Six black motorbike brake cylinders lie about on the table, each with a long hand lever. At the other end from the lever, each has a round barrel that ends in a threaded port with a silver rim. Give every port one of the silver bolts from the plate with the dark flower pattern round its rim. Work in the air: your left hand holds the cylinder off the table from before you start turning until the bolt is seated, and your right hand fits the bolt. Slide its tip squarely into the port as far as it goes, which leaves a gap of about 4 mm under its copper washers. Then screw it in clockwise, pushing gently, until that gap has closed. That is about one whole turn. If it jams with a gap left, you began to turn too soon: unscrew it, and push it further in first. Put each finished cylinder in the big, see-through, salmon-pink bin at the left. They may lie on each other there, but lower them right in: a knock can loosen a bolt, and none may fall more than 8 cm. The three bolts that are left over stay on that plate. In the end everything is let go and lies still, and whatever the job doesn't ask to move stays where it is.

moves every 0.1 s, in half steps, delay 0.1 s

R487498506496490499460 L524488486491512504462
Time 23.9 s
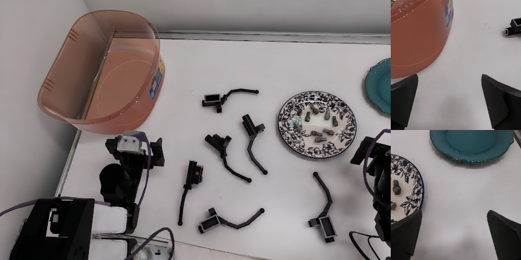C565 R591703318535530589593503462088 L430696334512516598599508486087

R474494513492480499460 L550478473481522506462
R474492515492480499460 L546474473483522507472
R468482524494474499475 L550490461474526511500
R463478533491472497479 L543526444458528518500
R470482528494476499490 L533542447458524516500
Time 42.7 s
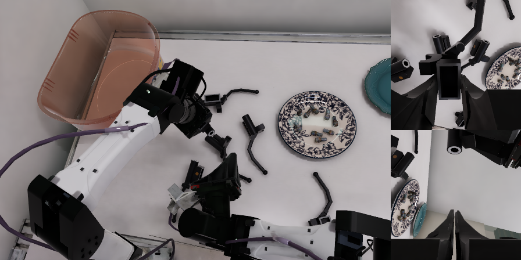C565 R492674311500516599481403516000 L475679332505591542576469558028

R471478540508504511500 L498476523508492501490
R473478531506502511500 L498478521508494501490
R473480529506502511500 L497486515506496501490
R473480531506502511500 L497496507
R475482531506504511500 L496502503
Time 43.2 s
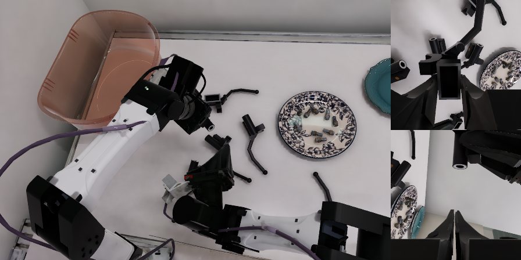C565 R489674316501516599481403515000 L475676334504589545574467559028

R479484530506504511500
R477482529506502511500
R477482529506502511500
R480482524506502511500
R483480519506504511500
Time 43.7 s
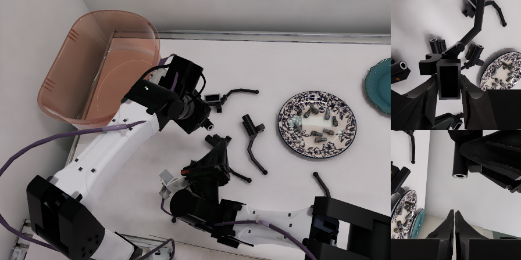C565 R487675319500516599481403516000 L475676334504589545574467559028

R487478517506504511500
R486478515506504511500
R488478514506504511500
R488480514506504511500
R492482512506504509500
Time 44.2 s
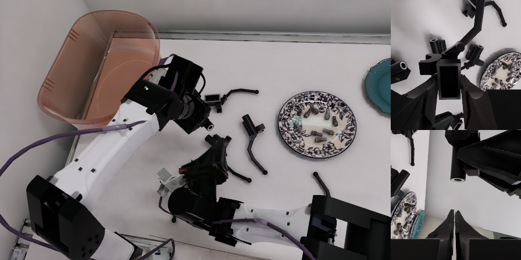C565 R486674320500515599483403515000 L475676334504589545574467559028

R497488509505504507500
R500494502
hold
hold
R504498499
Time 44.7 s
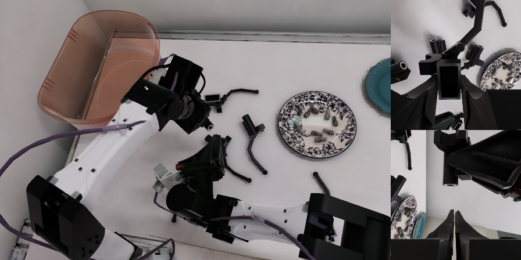C565 R485672321500513599486402513000 L475676334504589545574467559028

R504498499
R504498499
hold
hold
hold
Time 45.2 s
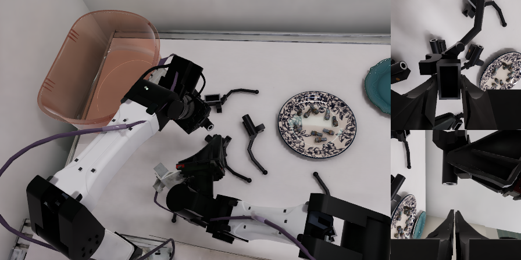C565 R485672321502513599486402513000 L475676334504589545574467559028

hold
R525500481498498502500
R549498465
R567498453494498503500
R582494461489498516500
R582490469483498530500
R585506487474496537500
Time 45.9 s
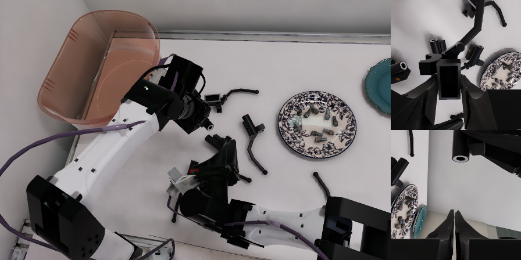C565 R497672317503516599489402516000 L475676334504589546574467559028

R584530503466492539500
R582548516460490540525
R583558520457488540525
R576558515453486543522
R567556510453484545500
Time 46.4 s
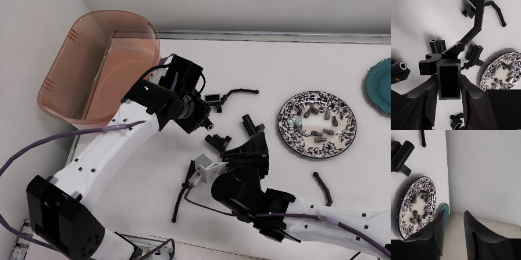C565 R514675321497532595511406532025 L475676335504589546574467559028

R562554507453482545500
R562558503453482545500
R559560501451480545500
R557560498452480547500
R552558497452478547500
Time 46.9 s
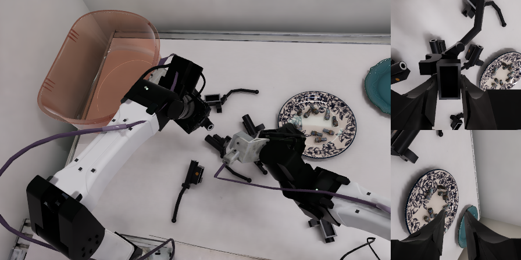C565 R532680328486549586534421551025 L475676335504589546574467559028

R548558493452478549500
R543556490452476549500
R538554487452476551500
R536552485452474551500
R532546484453474553500
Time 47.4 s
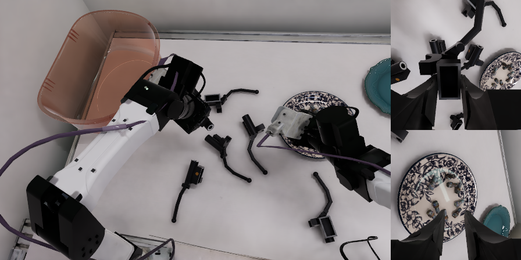C565 R549688334471562573551445566025 L475676335504589546574467559028

R528544489455472555500
R523536494455472555500
R500520488469472544500
R493514485473472541500
R491512481475474539500
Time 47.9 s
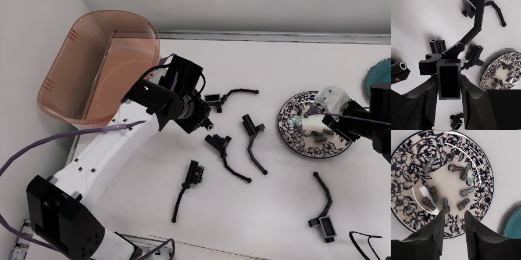C565 R562695337455567559559473576025 L475676335504589546574467559028

R498512486475476539500
R499510484479482532500
R488510478483482528500
R477510476486482525500
R480512481488484524500
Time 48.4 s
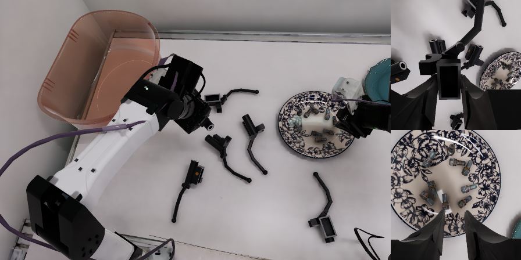C565 R566699339444566550558488581025 L475676335504589546574467559028

R485512482490486524500
R487510482490488522500
R485506484492488522500
R483504487492488522500
R483502485492488522500
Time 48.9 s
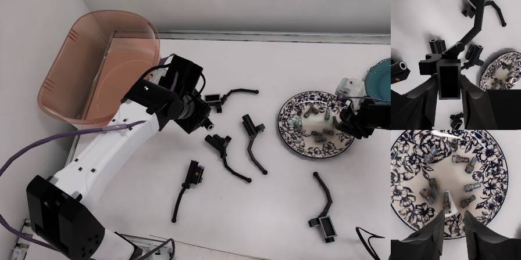C565 R568702339440566546557494582025 L475676335504589546574467559028

R481500483493488519500
R476494482495488517500
R474492480495490517500
R474490482495490517500
R474492482495490517500
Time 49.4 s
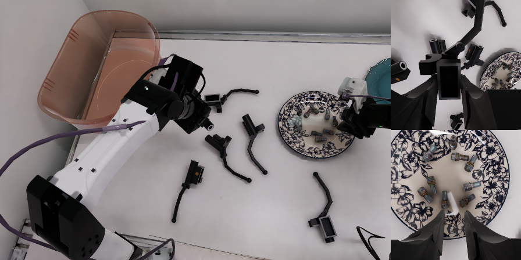C565 R568703339438565545557497582025 L475676334504589546574467559028

R477492484497492515500
R481494487498494511500
R488496492499496508500
R493498493
R497500494
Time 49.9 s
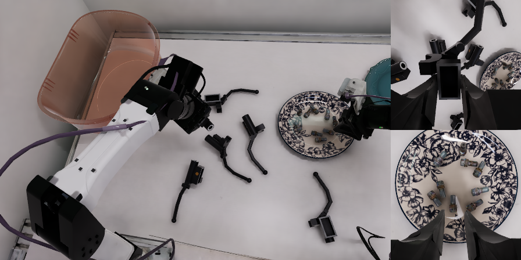C565 R565702337433561542554501584025 L475676334504589546574467559028

hold
R502504498
R502504498
R502504498
R502504498
R502504498
R502504498
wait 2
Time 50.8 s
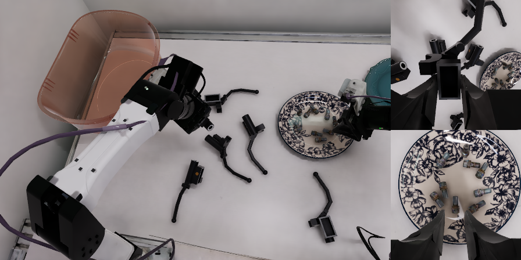C565 R565702337432561541553502585025 L475676334504589546574467559028

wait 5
R500514502
R498528502
R498540502
R497544505
R497538507
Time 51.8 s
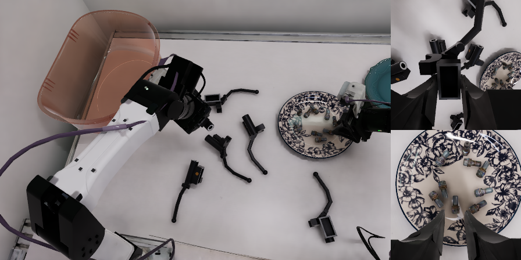C565 R565706337432561542553501585025 L475676334504589546574467559028

R497532507
R497526507
R498528502
R498524500
R498526500
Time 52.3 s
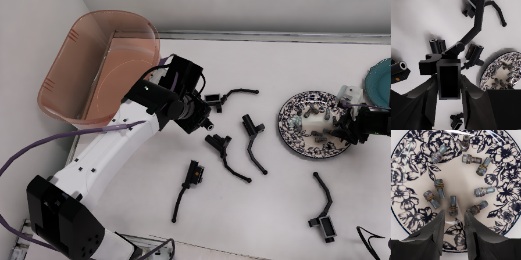C565 R565710337432560542553500585025 L475676334504589546574467559028

R498526500
R498528500
R498524498
R498518498
R498512498
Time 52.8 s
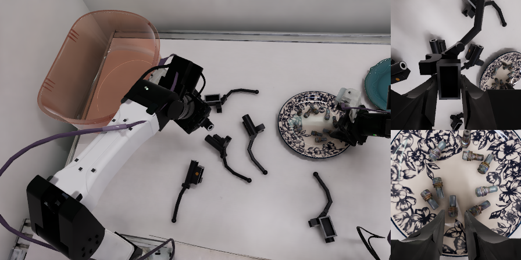C565 R565712338432560542553500585025 L475676334504589546574467559028

R498512498
R497512496
R497512496
R497512496
R498508498
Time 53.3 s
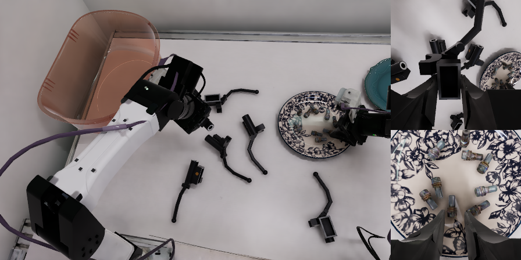C565 R565713338433561543553500585025 L475676334504589546574467559028

R498504498
hold
hold
hold
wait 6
R500498500500500500475
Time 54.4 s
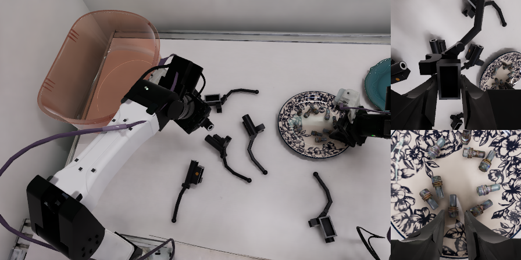C565 R565714337433561542554502584025 L475676334504589545574467559028

R500498500500500500475
R500500500500500500484
R500500500500500500486
R500498500500500500486
R500498500500500500486
R498470500 L500500498496494503490
R498440500 L497500496495490505490
R483420497509498494490 L497498496491484508490
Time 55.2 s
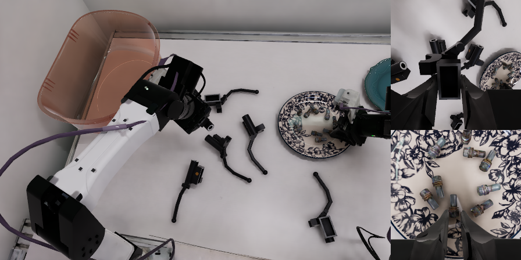C565 R565714336433562541554503584014 L475677334503589545574468560028

R472402501518498489490 L497492496492480510490
R449406501533496480490 L498482498494478509490
R435428491536496475490 L496478499496478511490
R429454480539500471490 L493480495494478511490
R431458490545502467490 L491482496494478513490
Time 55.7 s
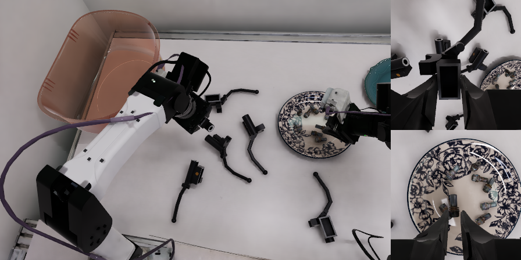C565 R553700333436563545547485587014 L475678334495592538568475569028

R461462509538506475490 L491484496496482511490
R463450521544508476490 L491484494496482511490
R461448521548510475490 L490484492496480513490
R470458516539510479490 L491482496498484511490
R455448510543506478490 L491482496496484513490
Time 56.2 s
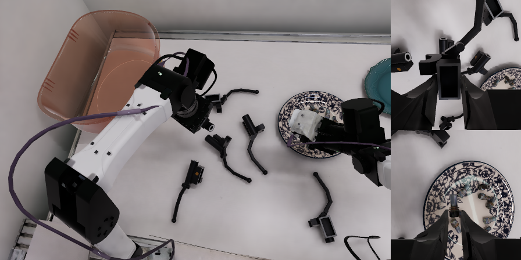C565 R542697329444563554540463584014 L475678334489593534563480575028

R457440518549508477490 L488484492494482513490
R471448519542510482490 L491482494496486513490
R457444512545506480490 L488484492496484513490
R458440516551508477490 L486484490495482515490
R471444518545508482490 L488484492496486513490
